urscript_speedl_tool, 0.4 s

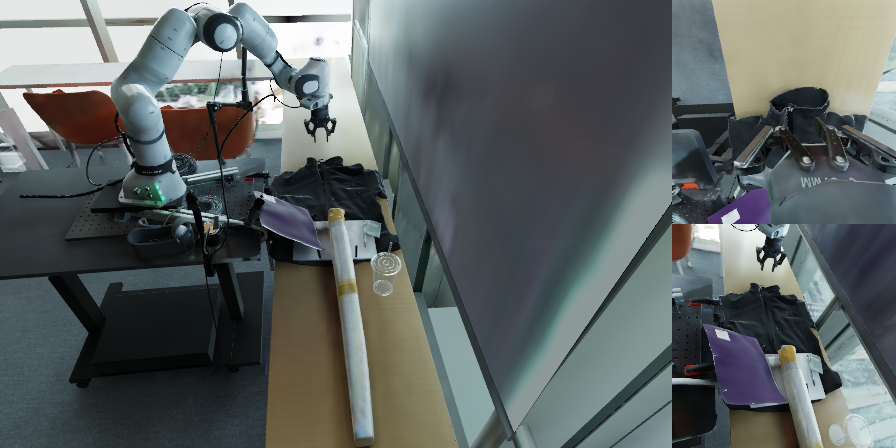R -66 849 1519, 2 100 0, 100 -2 8, 51. Camera 997, 0 66 75, 100 0 0

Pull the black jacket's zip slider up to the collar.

speedl(in_tool([-0.001, -0.001, -0.001, 0.00, 0.00, 0.00]), a=5)
rq_move(110)
